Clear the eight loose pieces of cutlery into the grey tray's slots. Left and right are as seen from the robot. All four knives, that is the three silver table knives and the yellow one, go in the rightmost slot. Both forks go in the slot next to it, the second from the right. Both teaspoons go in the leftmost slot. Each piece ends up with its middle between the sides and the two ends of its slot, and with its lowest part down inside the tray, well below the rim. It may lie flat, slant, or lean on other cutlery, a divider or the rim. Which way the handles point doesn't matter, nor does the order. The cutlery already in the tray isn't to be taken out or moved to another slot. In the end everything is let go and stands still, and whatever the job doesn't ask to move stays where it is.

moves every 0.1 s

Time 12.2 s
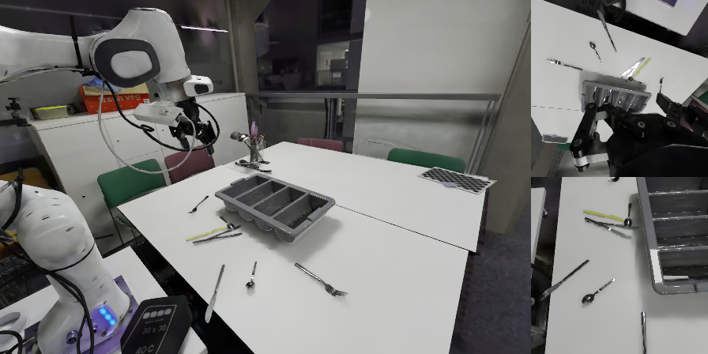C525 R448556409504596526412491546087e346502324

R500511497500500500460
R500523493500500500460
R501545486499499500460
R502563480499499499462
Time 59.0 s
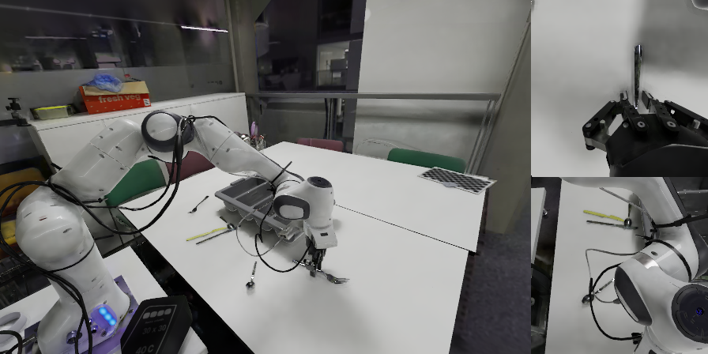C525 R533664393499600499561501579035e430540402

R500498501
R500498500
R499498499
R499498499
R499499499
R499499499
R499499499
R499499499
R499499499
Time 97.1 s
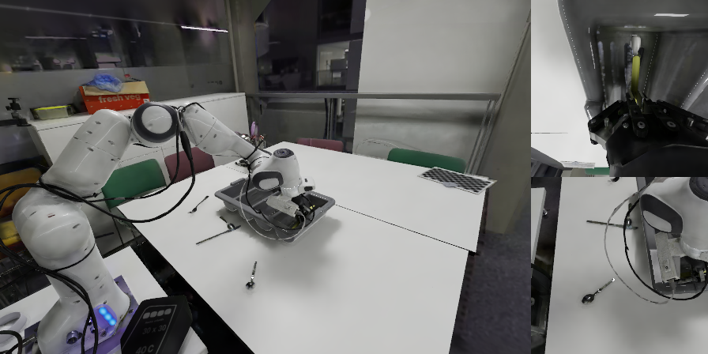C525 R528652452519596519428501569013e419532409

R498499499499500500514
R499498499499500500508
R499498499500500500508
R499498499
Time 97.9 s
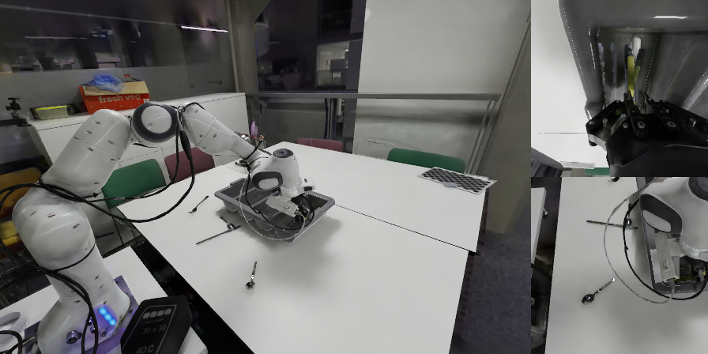C525 R528652452519596519428501569021e418532409

hold
hold
hold
hold
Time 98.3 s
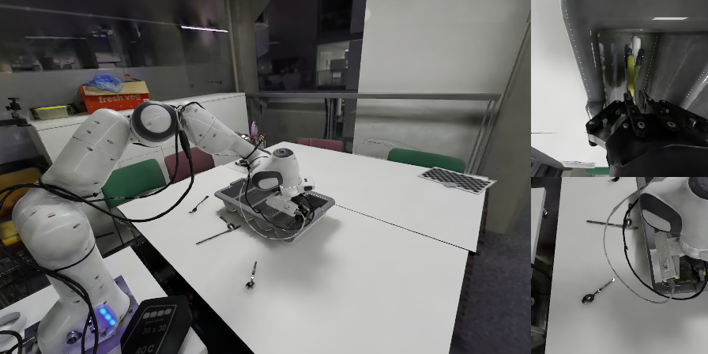C525 R528652452519596519428501569021e418532409

hold
R498490498
R496479495
R485463483499499500500
R473451471498497501500
R457447456495490502500
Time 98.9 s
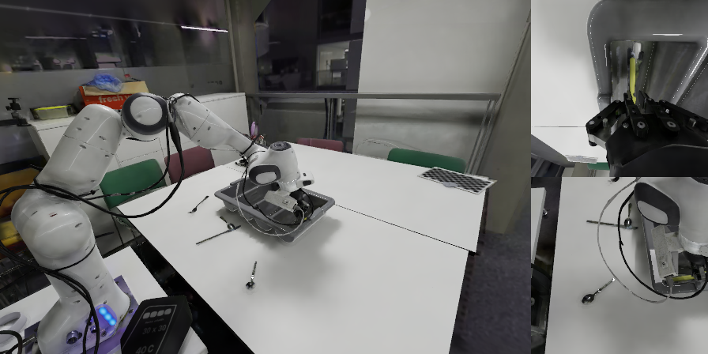C525 R526642447521596518428503569021e414524406

R444447445492484504500
R434457436490477506500
R428467431489473507500
R427487429489470508500
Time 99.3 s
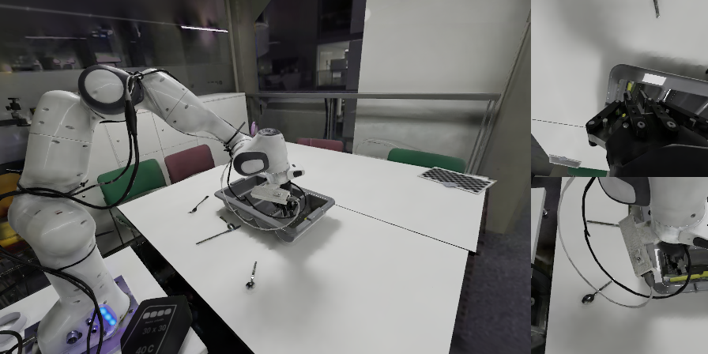C525 R513631432515598512417506555021e405510397

R428502430489469508500
R432521433491470508500
R437533437492471507500
R448541445494477504500
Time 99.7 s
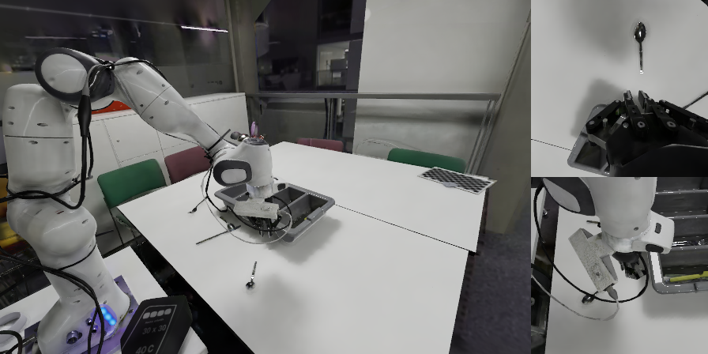C525 R489637409501600503403500525021e398501385

R459545451496483501500
R472543460498489499500
R480540469500494498500
R492534480501497497500
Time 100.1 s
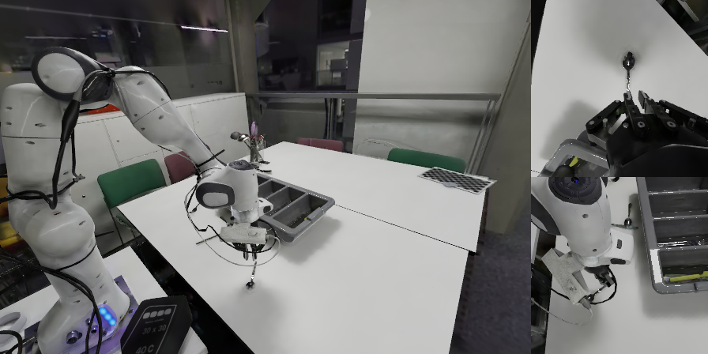C525 R476650397498600501401498514021e399501384

R500530487500499497500
R508520494500500497500
R512512498500500497500e513508505
R514506500500500496500
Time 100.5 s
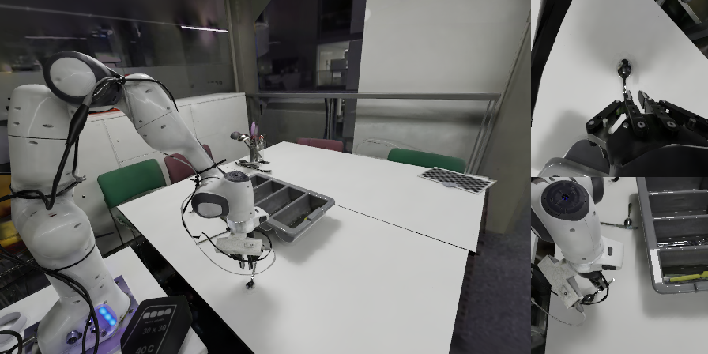C525 R473656394498600501401498513021e401503385

R515503501500500496500
R514502500500500497500
R513501500
R512502500
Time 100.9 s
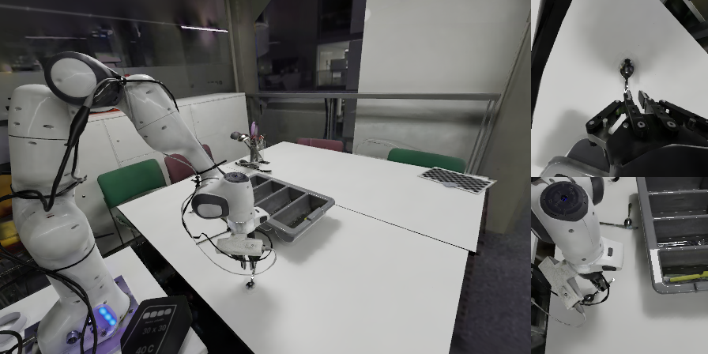C525 R475656394500600502401500513021e402503385

R510502501
R508502501
R504502501
R502501501
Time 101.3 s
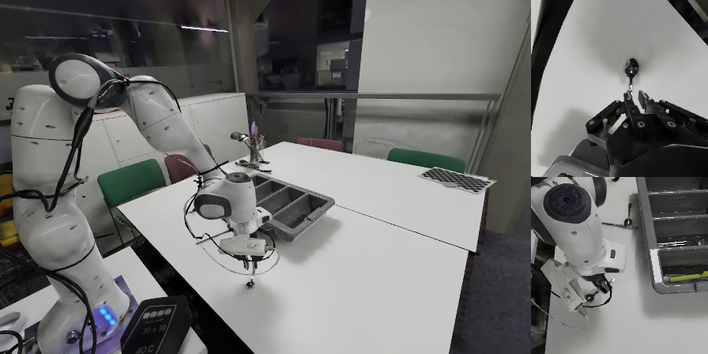C525 R477656394501600501401501513021e403504386

hold
hold
hold
hold
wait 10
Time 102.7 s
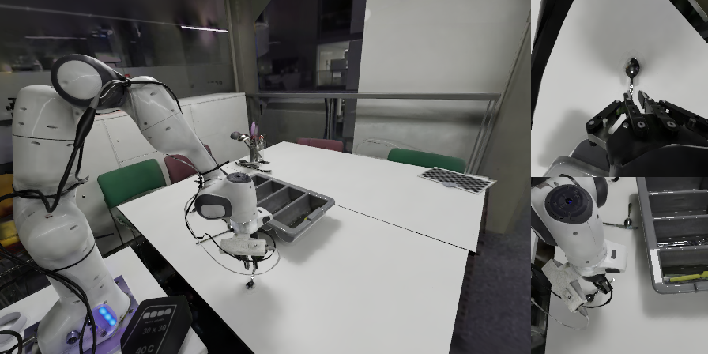C525 R478657394501600501401501513021e404504386

R499501500500499500514
R500504500500499500514
R501506500500498500510
R501509500
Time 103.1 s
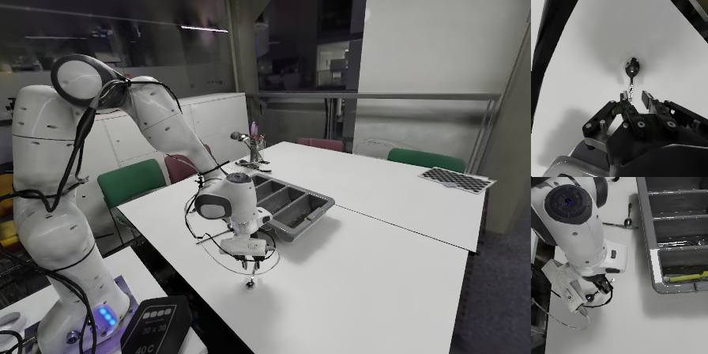C525 R477657394501600501401501513035e404504386

R502512499
R502514498
R504513497
R505514497
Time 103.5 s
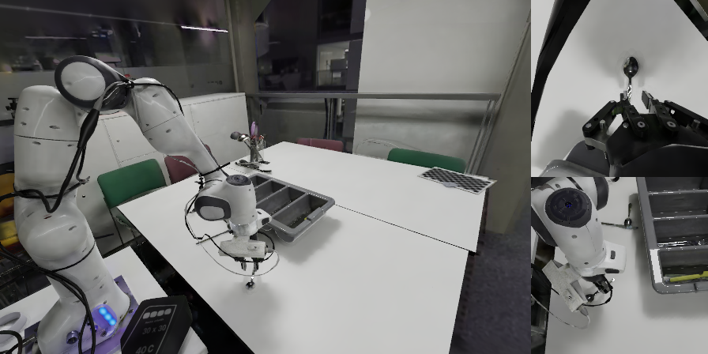C525 R476658395500600502401500512035e405505387

R506515497
R506513498
R507514498
R507515498
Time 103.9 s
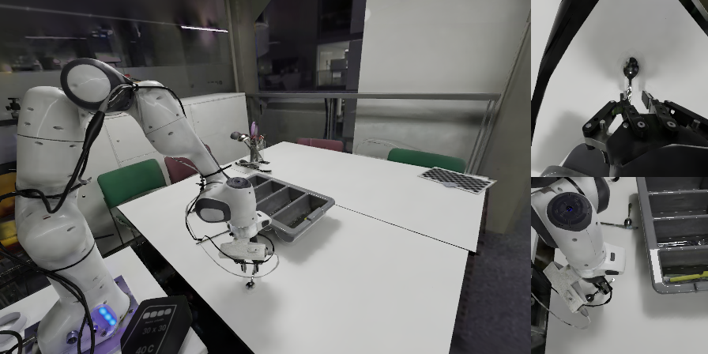C525 R476660395500600502401500512035e406506387

R507513498
R507511498
R506509498
R506507498
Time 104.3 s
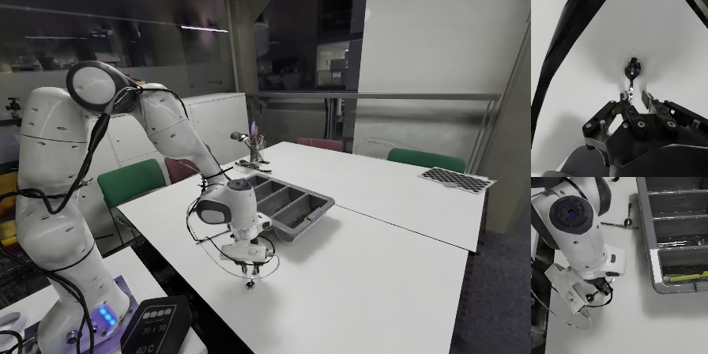C525 R477662394500600502401500512035e407507388

R505506498
R504505499
R502503499
hold
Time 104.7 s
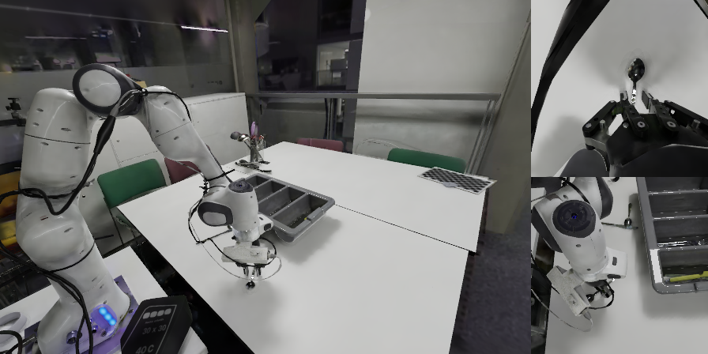C525 R478664394501600501401501511035e409508389

hold
R499498501
R499498501
R499498501
R499498500
R499498500
R499498500
R499498500
R499498500
R499498500
R499498500
R499498500
R499498500
hold
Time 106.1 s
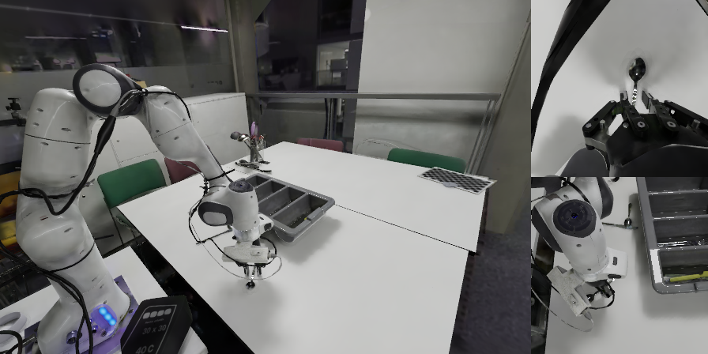C525 R478664394501600501401501511035e409508389

R498500499
R498500499
R497500499
R498500499
R498500499
hold
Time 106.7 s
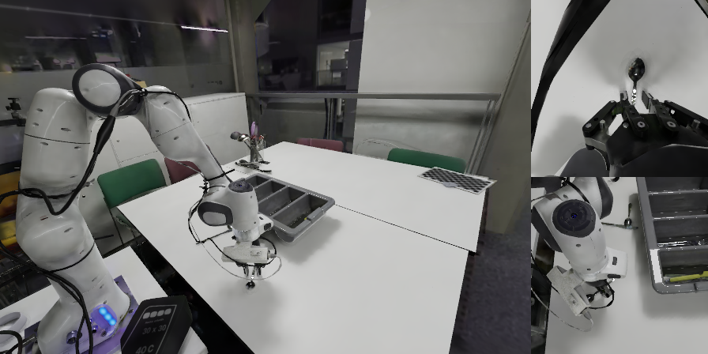C525 R478664394501600501401501511035e409508389

hold
hold
R500500500500500500464
R500501500500500500464
R500501500500500500469
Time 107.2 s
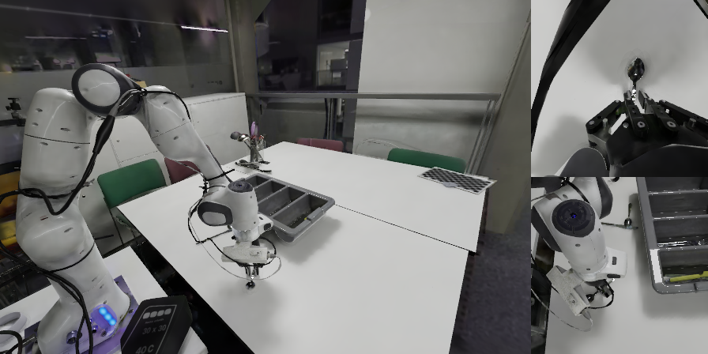C525 R478664394501600501401501511016e409508389

R500501500500500500479
R500501500500500500489
R500501500500500500492
R500501500500500500492
R500501500500500500492
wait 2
R499491505
R498481509
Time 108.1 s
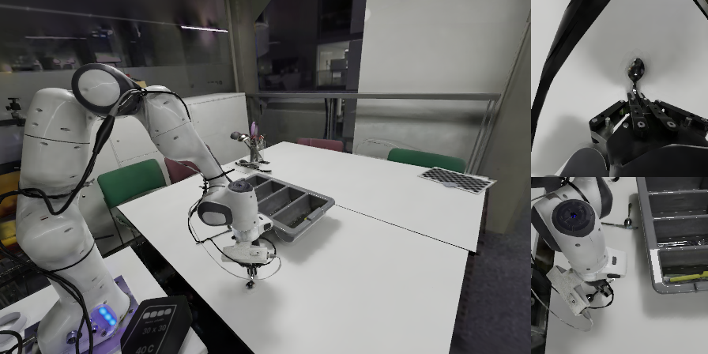C525 R478664394501600501401501511007e409508389

R494465525
R489452539
R484442556500502501492
R480438566501504501492
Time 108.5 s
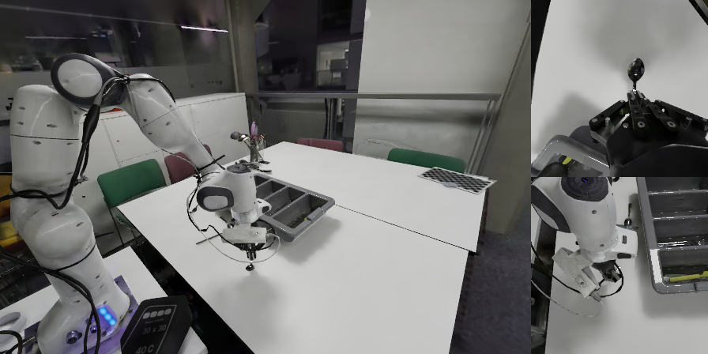C525 R478654403502600501400502509007e401503388

R478440571501508501492
R480442571500511501492
R484447572499515501492
R488451573498517501492
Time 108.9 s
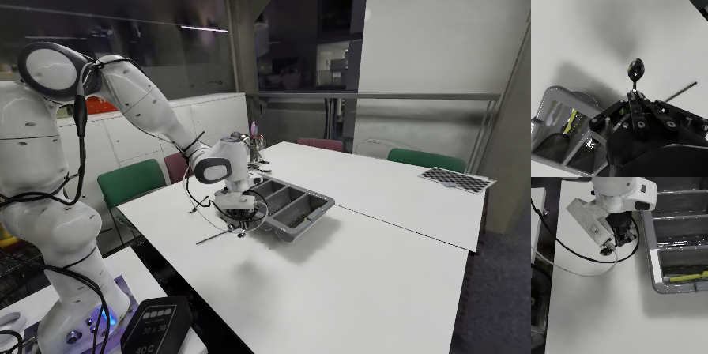C525 R471637426502600503401501516007e390497382

R491456575497520501492
R493461577497521500492
R494467580496522500492
R495473583495523499492
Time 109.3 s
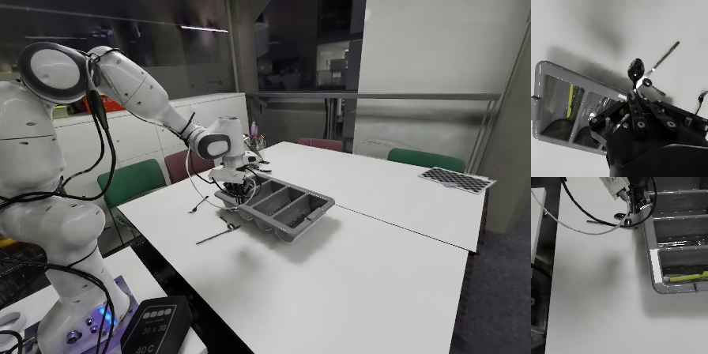C525 R466622453500600506407498536007e387497385

R497484587495523499492
R498493590494523499492
R499505593495522500492
R499515595495521500492
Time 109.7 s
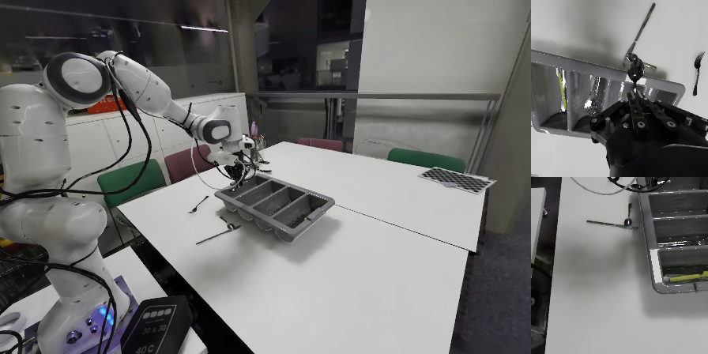C525 R463617474501600505415498552007e386501394

R501529594495519499492
R501540592495518499492
R502554583495514499492e518571569
R502564576495511499492e520576563
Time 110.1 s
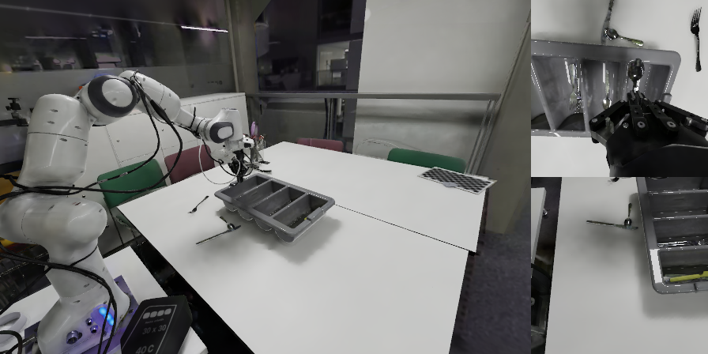C525 R460625502502600504424499565007e388516413

R504567560496508500492
R506566547497506501492
R507558533497504501492
R507549524498503500492
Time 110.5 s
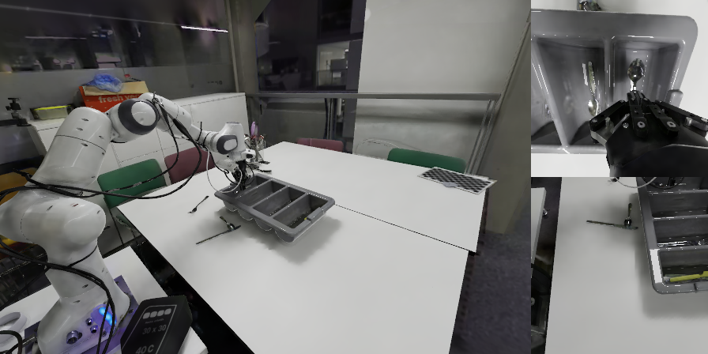C525 R460643513502600501426500567007e392531424

R505538518498503500492
R503530515499503500492
R502524512500503500492
R502522510500503500492
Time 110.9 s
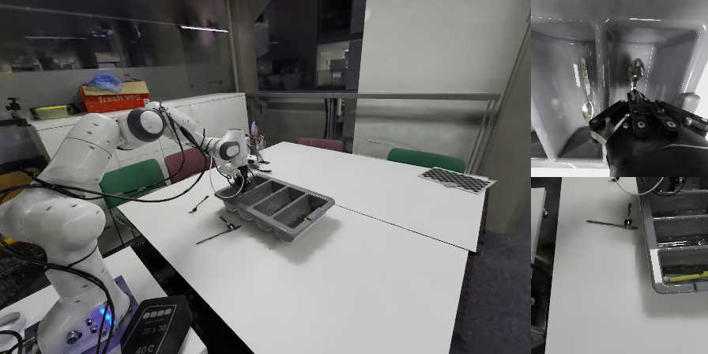C525 R461650515501600500426501567007e394537428

R502517509500503500492
R503513509500503500492
R502511509500503500492
R502509508500503500492
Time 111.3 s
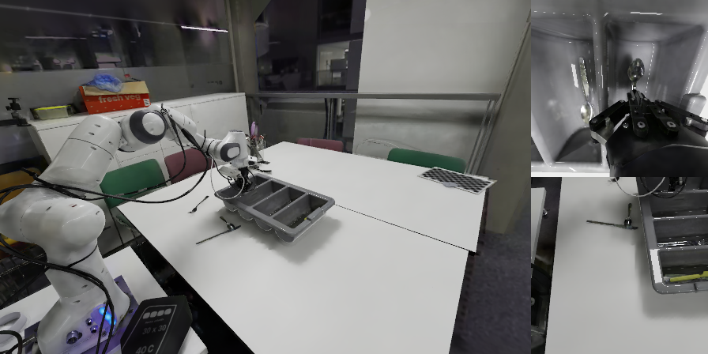C525 R461652516501600500426501567007e394539428

R501509507500503500492
R501509506500503500492
R501509505
R501507503
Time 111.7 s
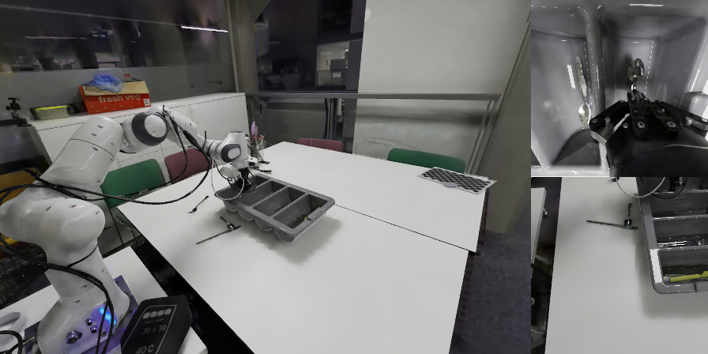C525 R461653517501600500427500569007e395540429

R501503502
hold
R499498500
R498498499
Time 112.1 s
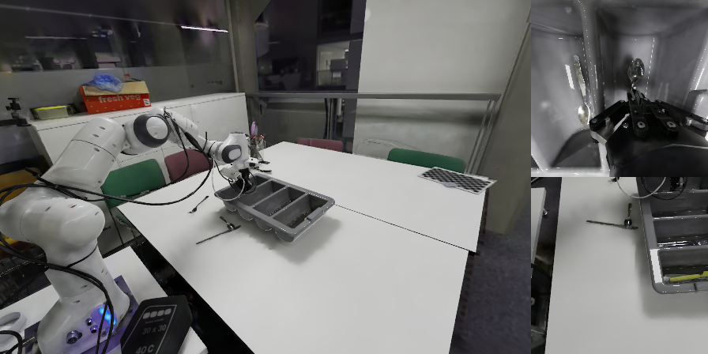C525 R462654518501600500428501569007e395542429

R498498499
R498498499
R498498499
R498498499
R498499499
R498499499
R498499499
R498499499
R498499499
R498499499
R498499499
R498499499
R498499499
hold
R499499499500500500514
R499499499500500500508
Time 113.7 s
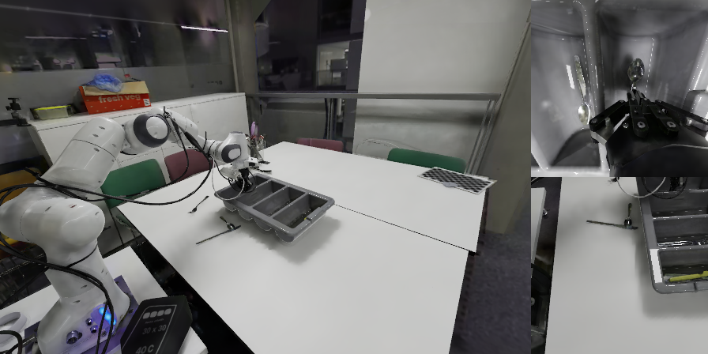C525 R462654518501600500428501569012e395542429

R500500499500501500507
hold
hold
hold
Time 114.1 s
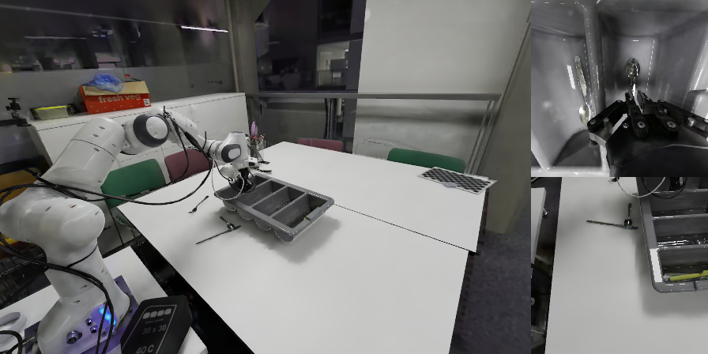C525 R461654518501600500428501570015e395541429

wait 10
R500488497
R498477495
R491458482500502499500
R483444469500504499500
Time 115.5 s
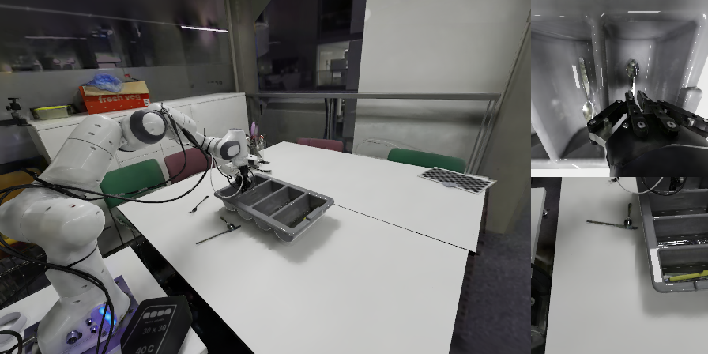C525 R461650517501600501429500570015e394539428

R470438450499506500500
R459438436499508500500
R451450423499510500500
R446461415500511500500
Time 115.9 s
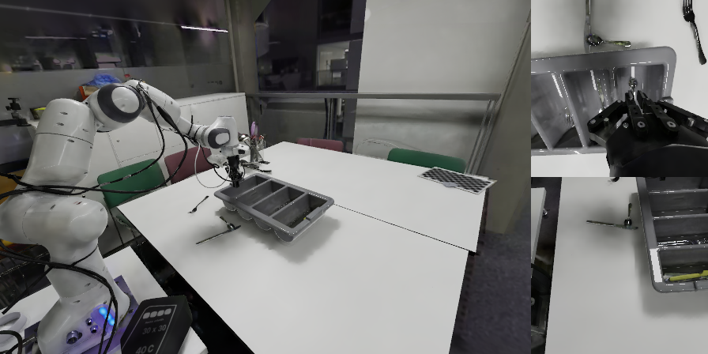C525 R452631502502600499436502576015e385517415

R446482413501510500500
R448497413502509500500
R460514426506507495500
R471526439510505489500
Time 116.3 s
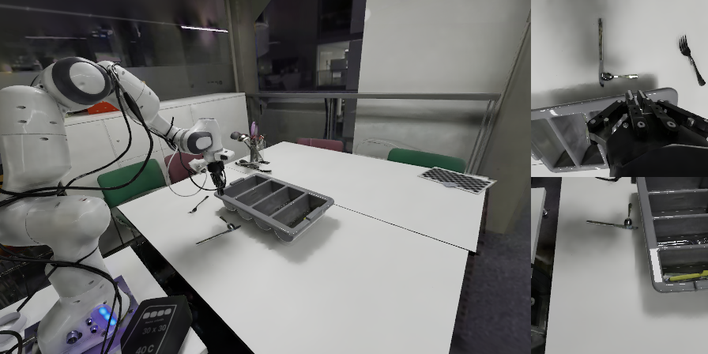C525 R439630481502600498442502582015e379503399

R485533459513502484500
R494536473515501481500
R504535489516500480500
R512534500516500479500
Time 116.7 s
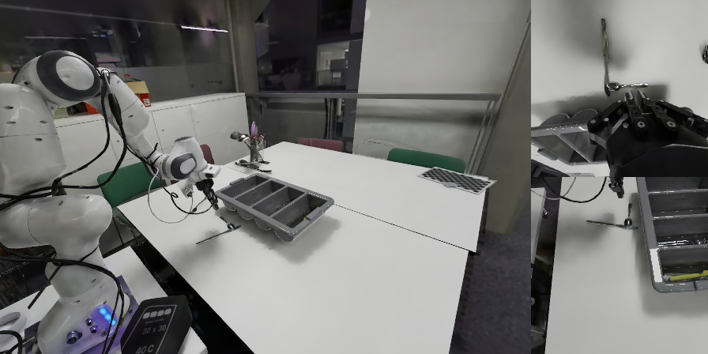C525 R434642469520597513445501583015e376500395

R522535511515500479500
R529537519514500478500
R531534523510499481500
R532531524507499484500
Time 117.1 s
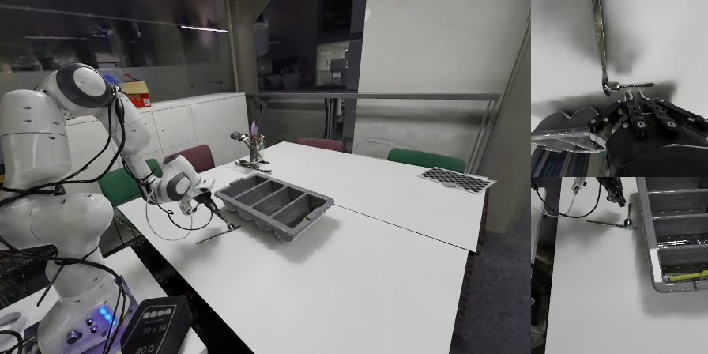C525 R437651470536590525445499583015e372507407

R527520522504500489500
R522510522503500492500
R516503521503500495500
R512499519503499496500
